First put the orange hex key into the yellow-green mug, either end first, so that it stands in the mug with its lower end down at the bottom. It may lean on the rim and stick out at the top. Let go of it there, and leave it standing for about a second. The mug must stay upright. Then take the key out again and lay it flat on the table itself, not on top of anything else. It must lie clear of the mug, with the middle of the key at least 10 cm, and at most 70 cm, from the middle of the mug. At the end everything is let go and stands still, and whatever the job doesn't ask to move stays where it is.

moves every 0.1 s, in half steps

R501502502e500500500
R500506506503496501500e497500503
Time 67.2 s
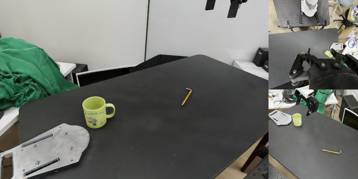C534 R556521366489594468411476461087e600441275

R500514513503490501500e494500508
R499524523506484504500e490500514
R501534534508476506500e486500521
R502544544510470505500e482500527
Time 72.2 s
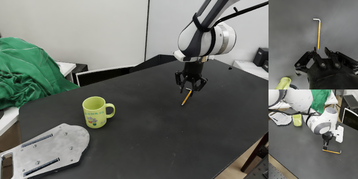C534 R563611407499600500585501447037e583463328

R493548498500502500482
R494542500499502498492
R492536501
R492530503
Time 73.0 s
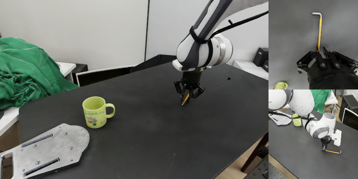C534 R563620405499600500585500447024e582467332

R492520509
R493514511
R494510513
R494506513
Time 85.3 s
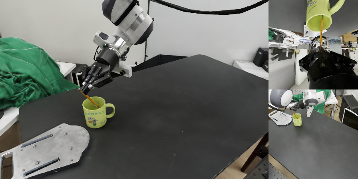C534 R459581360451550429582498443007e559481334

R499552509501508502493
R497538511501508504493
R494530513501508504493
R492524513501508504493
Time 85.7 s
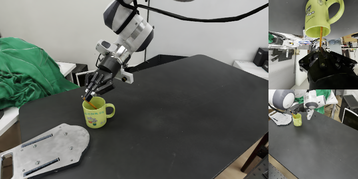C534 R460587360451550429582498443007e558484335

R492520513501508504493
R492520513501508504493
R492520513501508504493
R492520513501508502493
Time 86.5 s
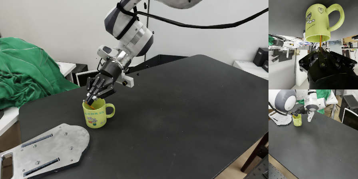C534 R460592361451550429582498442007e557487337

R490502509501506504493
R492502507501506502493
R492500507501506502493
R492500507501506502493
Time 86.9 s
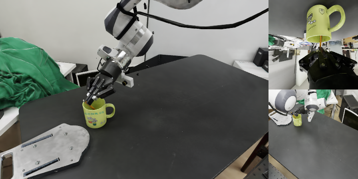C534 R460592362450550430581499442007e557488337

R493500504
hold
hold
R501498496
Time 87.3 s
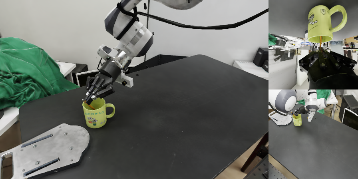C534 R459592363448550430580500440007e557488337

R501498496
R503498495
R503500497
R503500497
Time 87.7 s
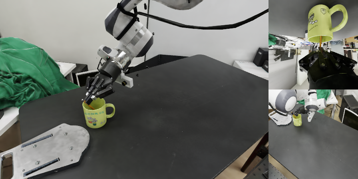C534 R459592363448550430580500440007e558488337

R503500497
hold
hold
R502498499500500500533
R502498499500500500533
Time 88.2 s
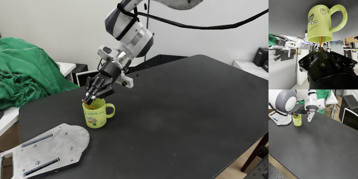C534 R459592363448549430580500440013e558488337

R502498499500500500531
R502498499500500500521
R502496499502500499511
hold
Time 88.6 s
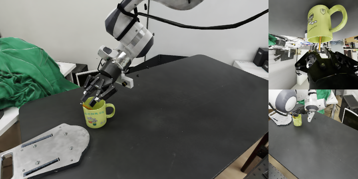C534 R459592363448549430580500440040e558488337

hold
hold
hold
hold
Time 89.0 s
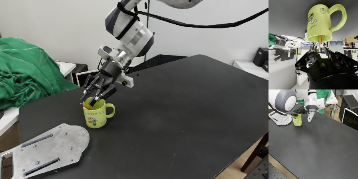C534 R459592362448550431580500440039e558487337

hold
hold
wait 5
R492510496505500496500
R489516491510502491500
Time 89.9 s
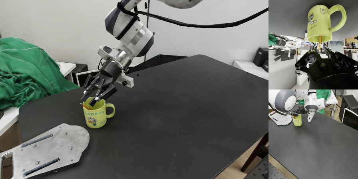C534 R459592363448551431580500440039e558487336

R485520486513500487500
R485520482514500485500
R493514485510500486500
R501508491506500487500
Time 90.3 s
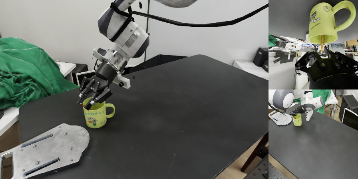C534 R456595360449556435579502439039e556485334

R510504499503500489460
R513504502501500489460
R512506504499500490464
R511506501499500492474
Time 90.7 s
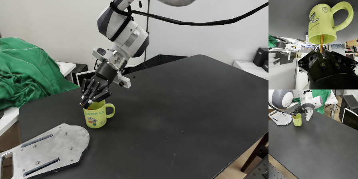C534 R456595361450557435579501439011e555484334

R506504498500500494485
R503502497501498496492
R504502499501498496492
R502500499499498498492
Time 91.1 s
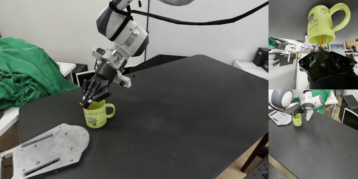C534 R457595360451559435579499439007e555484333

hold
hold
hold
hold
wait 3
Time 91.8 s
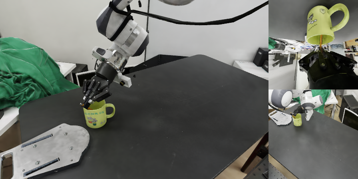C534 R457595360452559435579498439007e555484333

hold
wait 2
R493482498
R492466494
R484424484
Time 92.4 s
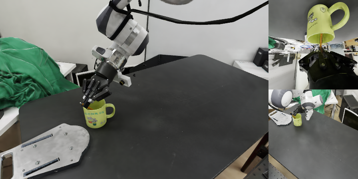C534 R457593360452558435580498440007e555483333

R479384475
R477358468
R479348463
R490380463
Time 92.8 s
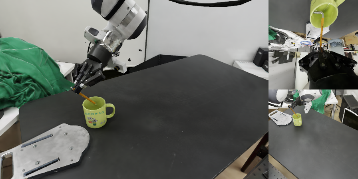C534 R452575358452558434581499441007e557476328

R498416469
R506458475
R508486480
R508498485
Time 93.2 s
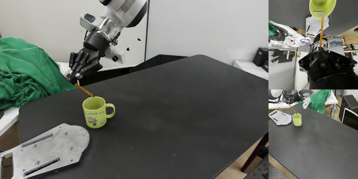C534 R452567356453559435581499441007e558471325

R506500487
R503496491
R502494493
R499492496
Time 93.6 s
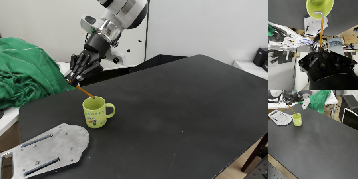C534 R453568355453559434581498441007e558471325

R497492499
R496494501
R497498503
R497502503
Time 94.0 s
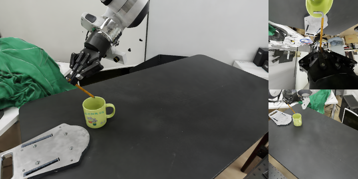C534 R453567354452558435580498440007e559469324

R497504503
R496504501
hold
hold
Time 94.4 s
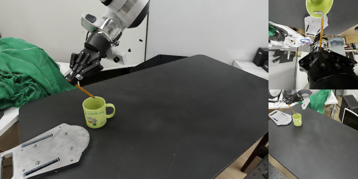C534 R453567354452559435579498439007e559469324

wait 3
R510502499507500496492
R522502495514500491492
R541500489523500482492
R559498481534498474492
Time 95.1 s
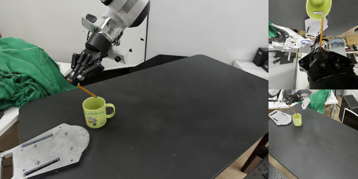C534 R455568355453563439579499438007e560467321

R573492474542496467492
R583490470547496463492
R591494468549498463492
R593502469547498463492
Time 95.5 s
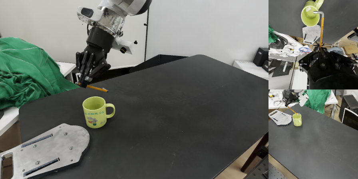C534 R463568352465581453579499439007e563458311

R594526471544498467492
R591548476542498469492
R573546484530500477492
R563558488525500481492
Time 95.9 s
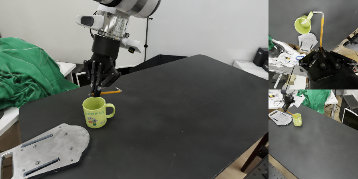C534 R473574348476592469579500439007e566452302

R556564492523500482492
R557576494525498481492
R540554495518498485492
R538556494518498485492
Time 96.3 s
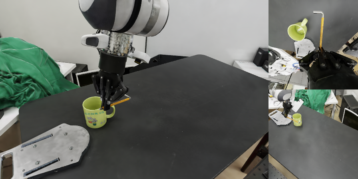C534 R480584346483596478579500439007e565452300

R537562498520498485492
R542578499522498484492
R531564498518498485492
R528572497516498486492
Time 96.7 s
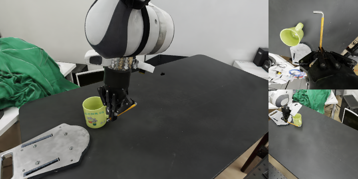C534 R485594344489598486579500439007e563453300

R529576499518498485492
R532586502520498485492
R526568502515498489492
R520568502513498489492
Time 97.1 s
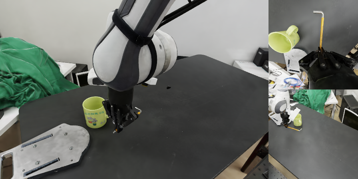C534 R490604343495600493579500439007e558455301

R515564506512498492492
R511564509512498492492
R511560507510498492492
R507548508508498493492
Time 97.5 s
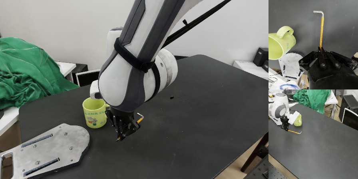C534 R492613342497600497579500439007e554459302

R503540509506496494492
R500532513507496496492
R498528513505498496492
R496528514505498496492
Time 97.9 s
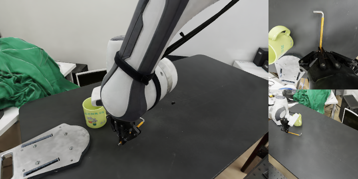C534 R493617342498600498579500439007e551461303

R496528514505498496492
R494528515505498496492
R494528513505496496492
R492522513505496496492
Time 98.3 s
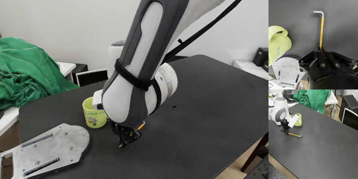C534 R494620342499600498579500439007e550462304

R492518515505496496492
R490512516
R490508516
R490508516
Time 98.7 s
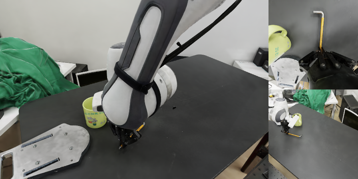C534 R493621342499600499579500439007e549463304

R492508515
R494508513
R496506508
R497504503
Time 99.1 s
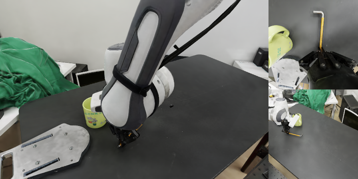C534 R492621343500600500580500440007e548464304

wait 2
R504498499
R504496499
R504498499
R503498497
R503498497
R503498497
R503498497
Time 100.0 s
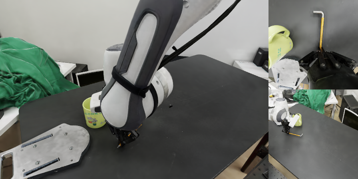C534 R492622344500600501580500440007e547465304

R503496497498500501537
R503496497498500501537
R503494497498500501540
R501490497498500501540
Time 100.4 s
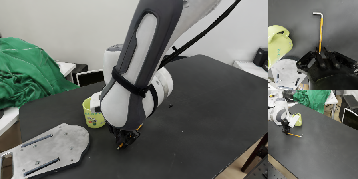C534 R492622344500600500580500440033e547464304

R504458501498500501540
R506426506498500501540
R511384513499500503539
R520354521501500502530
